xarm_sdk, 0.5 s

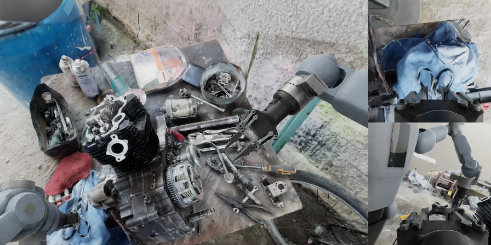R 333 -79 332, -46 86 -24, 79 51 33, 30. L 297 361 111, 9 0 -100, 3 100 0, 25. Camera 124 76 901, 48 -10 -87, -20 -98 0
right.set_servo_cartesian([333.4, -78.9, 331.9, 126.0, -65.8, 174.4])
right.set_gripper_position(244)
left.set_servo_cartesian([297.1, 361.5, 111.1, 179.8, 5.2, 178.4])
left.set_gripper_position(208)

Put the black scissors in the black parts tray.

right.set_servo_cartesian([333.3, -79.0, 331.8, 126.2, -65.8, 174.3])
right.set_gripper_position(249)
left.set_servo_cartesian([296.4, 361.8, 90.6, 179.9, 5.3, 179.0])
left.set_gripper_position(225)
